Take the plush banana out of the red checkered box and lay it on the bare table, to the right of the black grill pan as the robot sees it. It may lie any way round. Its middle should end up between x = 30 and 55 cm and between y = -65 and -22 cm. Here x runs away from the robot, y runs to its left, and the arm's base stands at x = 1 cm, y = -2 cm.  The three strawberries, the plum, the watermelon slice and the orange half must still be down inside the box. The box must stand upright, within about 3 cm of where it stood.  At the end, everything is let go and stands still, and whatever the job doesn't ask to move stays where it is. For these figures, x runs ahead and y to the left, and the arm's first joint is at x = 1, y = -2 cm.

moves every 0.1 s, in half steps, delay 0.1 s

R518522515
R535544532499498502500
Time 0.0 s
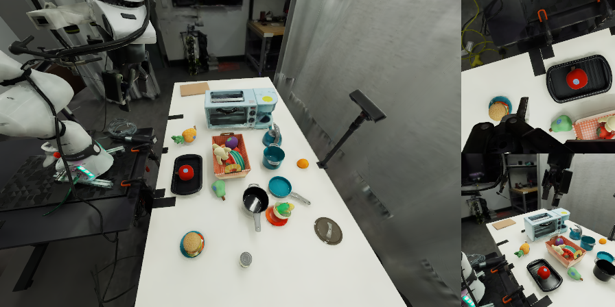C549 R439563348472596502512502599089e341493365

R563578558501494503500
R585606580502494505500
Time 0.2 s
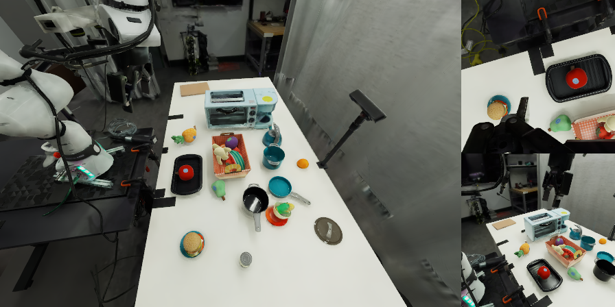C549 R443568352472596501510502600089e344493365

R600622592502492507500
R607630594502492507500
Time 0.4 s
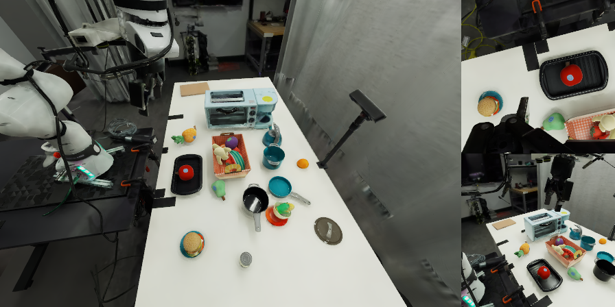C549 R449578359470596500507502600089e352493366

R612630594503490510500
R614624593503490510500
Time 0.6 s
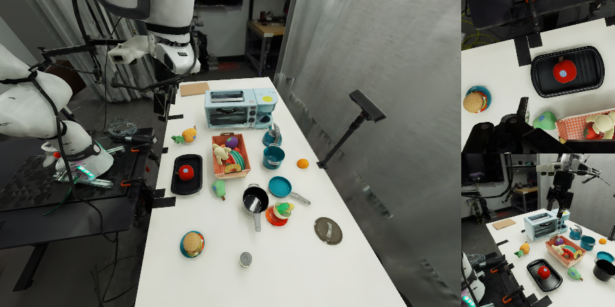C549 R456588365468595499503502600089e361494367

R619620592503490510500
R623620594503490508500
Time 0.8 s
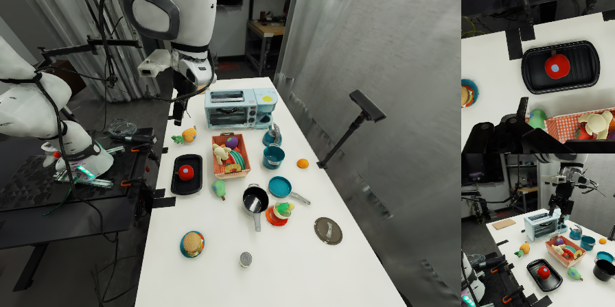C549 R461595370467594499500501600089e369496369

R624622596503490508500
R624622596503490508500
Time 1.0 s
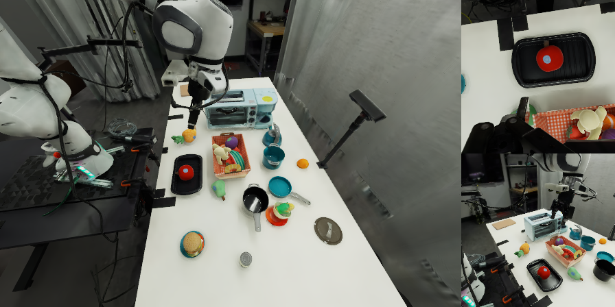C549 R469604377465594498496501600089e380500371

R620626595503492508500
R618630594503492508500
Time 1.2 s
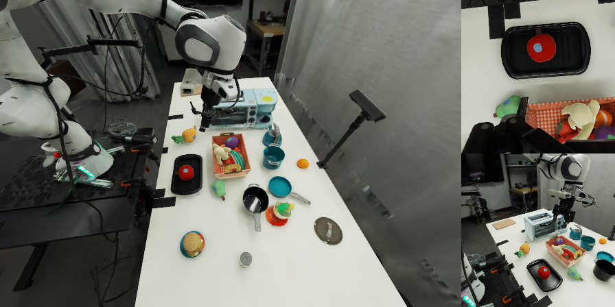C549 R476613384463593497493500600089e390506373

R609640591503492508500
R601648588503494508500
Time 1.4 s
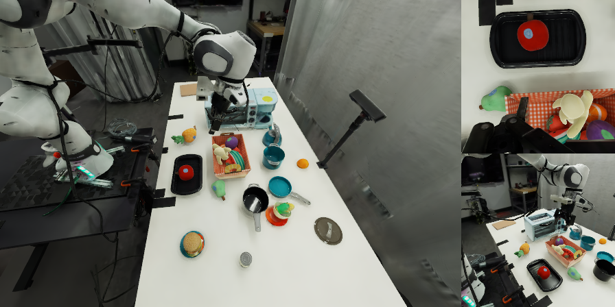C549 R483623390461592496489500599089e400514376

R580648576504496506500
R561646564
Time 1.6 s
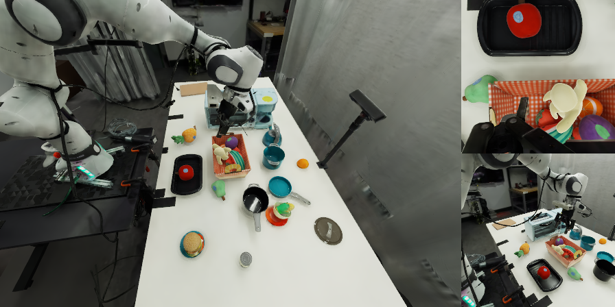C549 R488635396459591495487499599089e408523378

R535624543
R517600528
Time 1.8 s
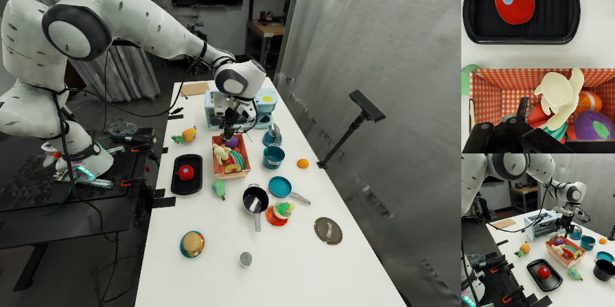C549 R490646399458591495486499599089e413530380

R511556517
R510522512501506496500
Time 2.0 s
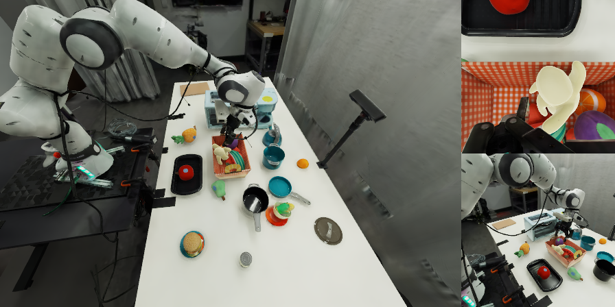C549 R490653400458591495486499599089e415534381

R511498511501506496500
R511490511501504496500
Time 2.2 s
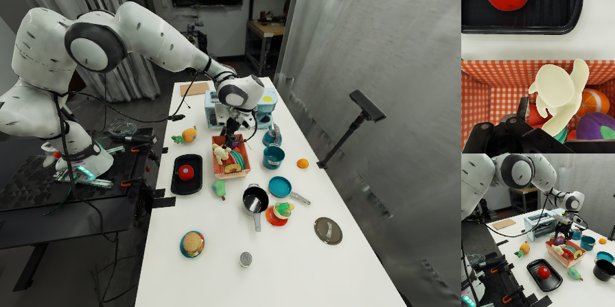C549 R490654400458591495486499599089e415535381

R508490512
R505492510
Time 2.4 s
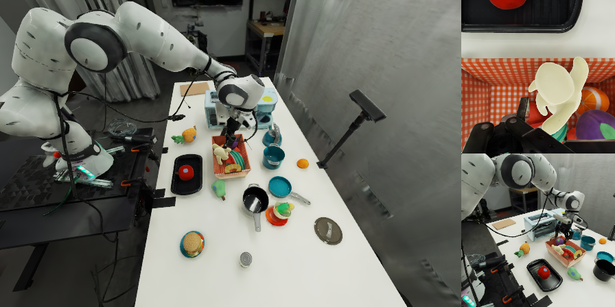C549 R491654400459591495486499599089e415535381

R503494510
R502496505
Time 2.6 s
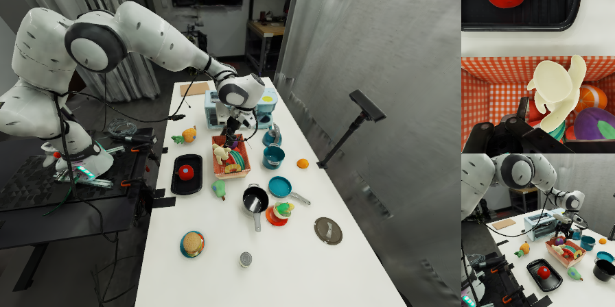C549 R491653401459591496487498599089e415535381

R499496502
hold
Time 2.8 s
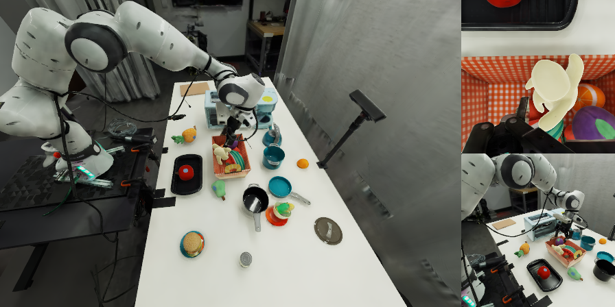C549 R492653402459591496487498599089e415535381

hold
hold
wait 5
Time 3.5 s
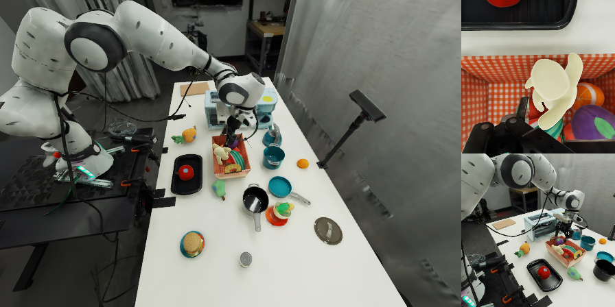C549 R492653402460591496487498599089e415535381

hold
R484520492499502502500
R472540483497502501500
R465560480496502500500
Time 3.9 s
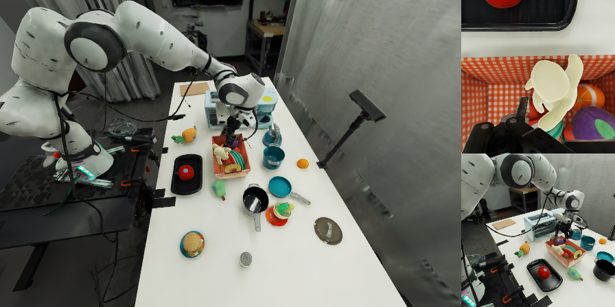C549 R490656401459591496488499599089e415534381

R461570479494502500500
R465568480
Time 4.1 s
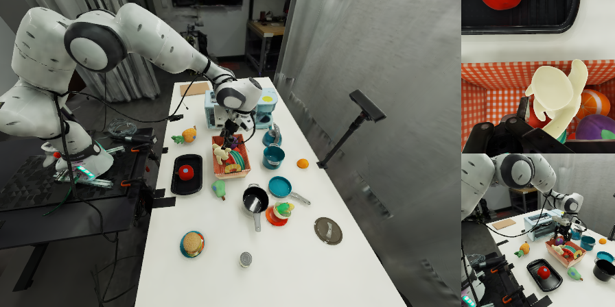C549 R487660400459591496489499599089e415534381

R470564484
R480552486
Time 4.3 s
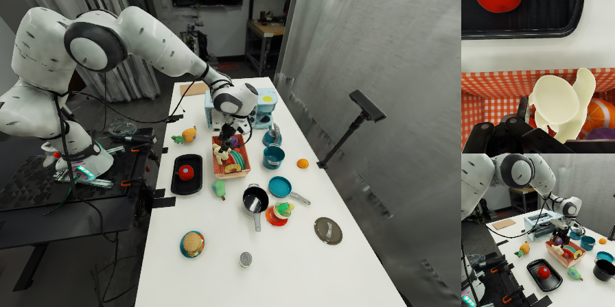C549 R484664400459591496489499599089e415534381

R487544489
R497532490
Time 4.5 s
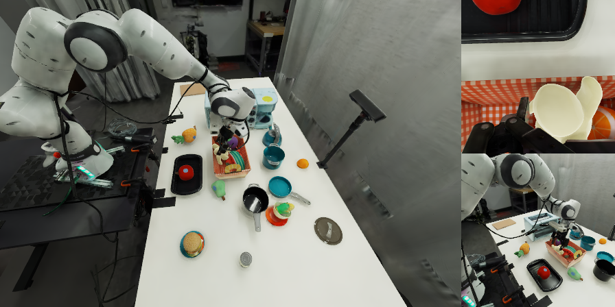C549 R482667399458591496489500599089e415535381

R504522491
R507516492
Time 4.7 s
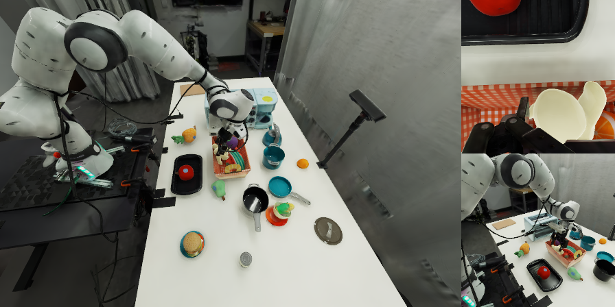C549 R482668399459591496489500599089e415535381

R509514493
R509514493
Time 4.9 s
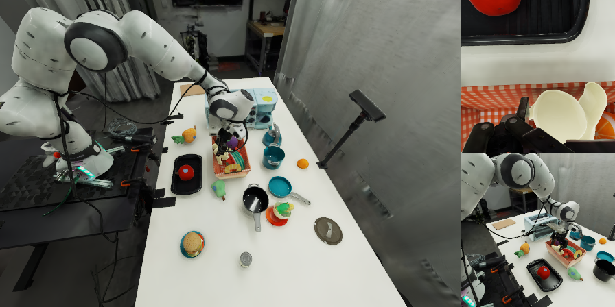C549 R482668399459591496490500599089e415535381

R509514493
R509512493
R508510495
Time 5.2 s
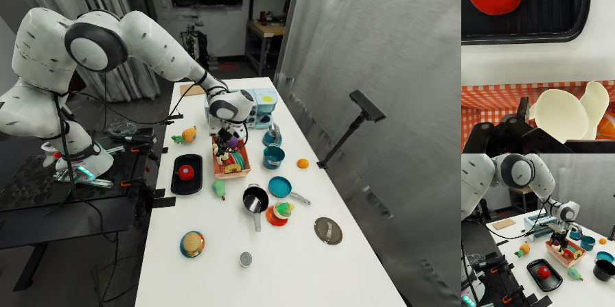C549 R482669399459591496490500599089e416535381

R508506497
R509502499
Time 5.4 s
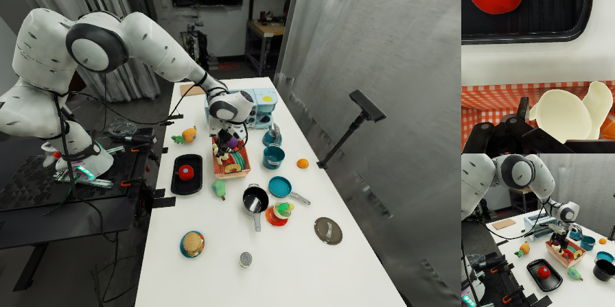C549 R482670398459591495489501599089e416536381

R507500498
R504498500
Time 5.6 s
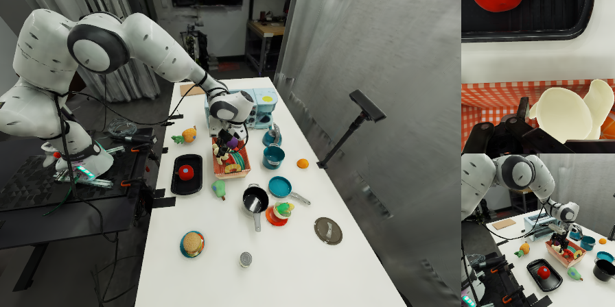C549 R483670398459591494489501599089e416536382

hold
hold
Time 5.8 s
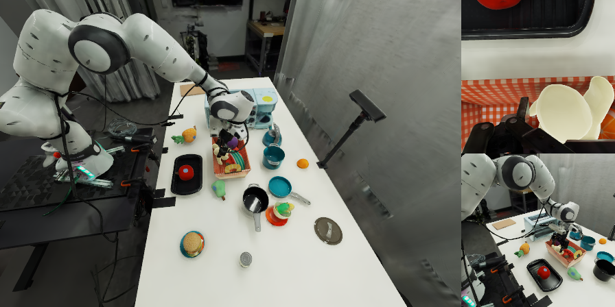C549 R483670398460591494489501599089e416536382

hold
R496498499
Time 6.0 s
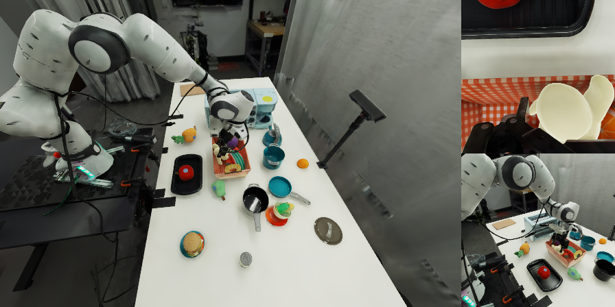C549 R483670398460591494489501599089e416536382

R496498499
R496498499
R496498499
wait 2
R498498499500500500460
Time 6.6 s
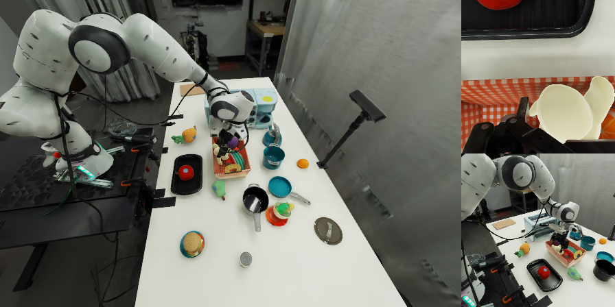C549 R483670398459591494489501599088e416536382

R500498500500500500460
R500496500500500500460
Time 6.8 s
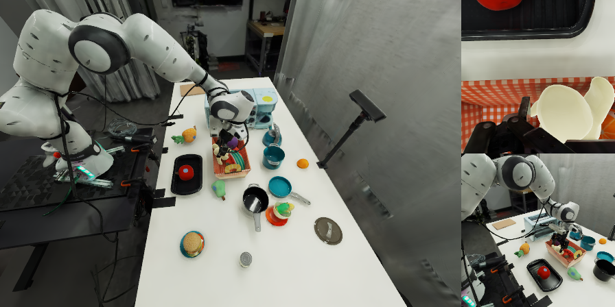C549 R483670398459591494489501599077e416536382

R500496500500500500460
R500494500500500500460
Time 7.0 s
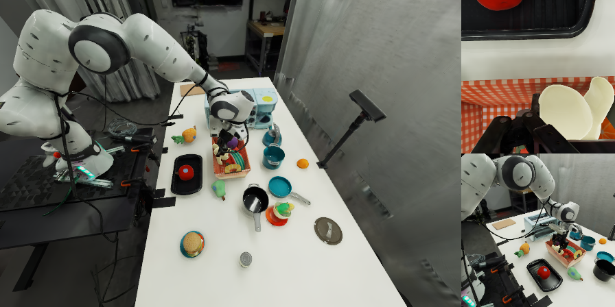C549 R483670398459591494489501599061e416536382

R497494501500500500460
R497476501500500500460
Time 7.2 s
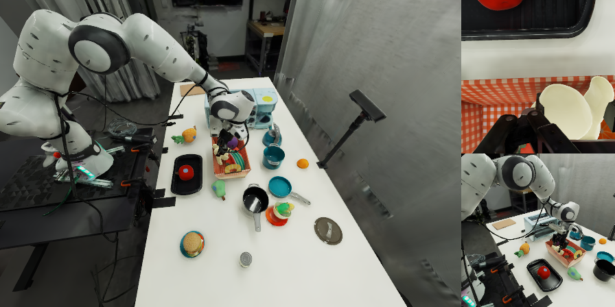C549 R483670398459591494489502599059e416536382

R496458500500500500460
R494416500500500500460
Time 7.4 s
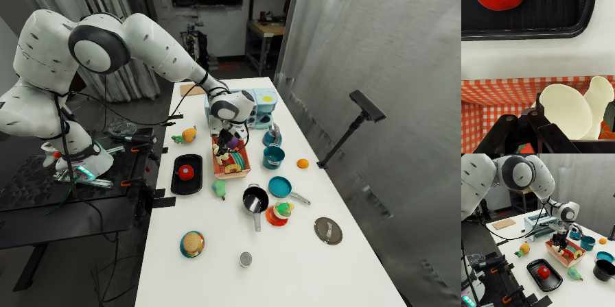C549 R483669398459591494489502599059e416536382

R491382501
R489348500
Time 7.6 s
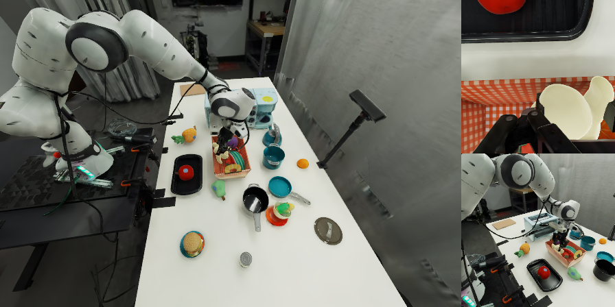C549 R483660398459591494489502599059e414532381

R484332498
R474350479
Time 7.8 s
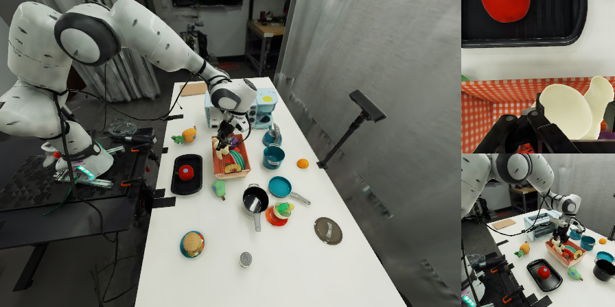C549 R484648398459591494489502599059e410526380

R466376459
R466426461
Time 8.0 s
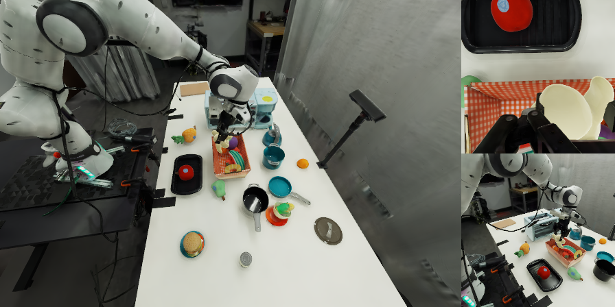C549 R484640397459591493489502599059e407523380

R470464472
R475490486
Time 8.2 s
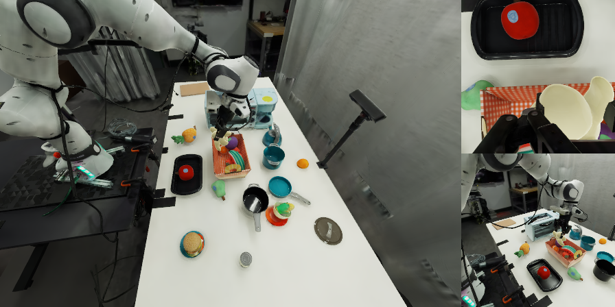C549 R482636394459591493490503599059e405520379

R479502494
R484502498504496500490
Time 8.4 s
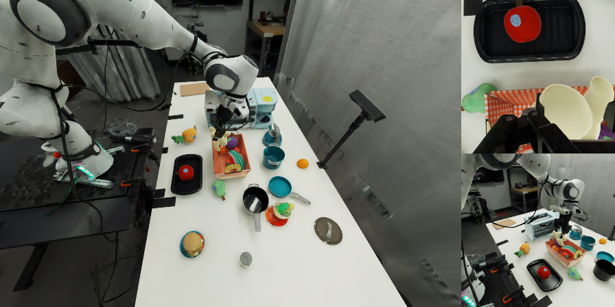C549 R481636393459591493490503600059e404519378

R488498498504496500490
R492496499505496498490
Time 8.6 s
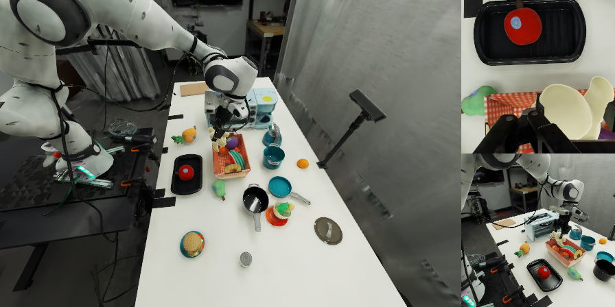C549 R480637393458590493490503599059e404519378

R496496500
hold
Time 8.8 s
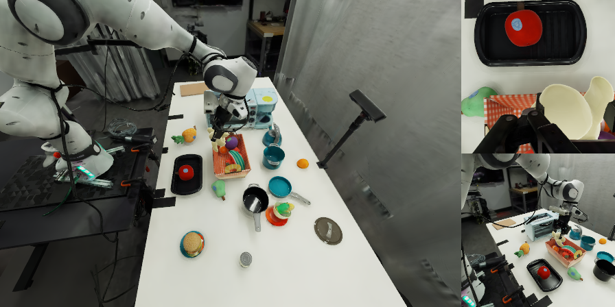C549 R480636393459591493488502599059e403518378

hold
R500500504
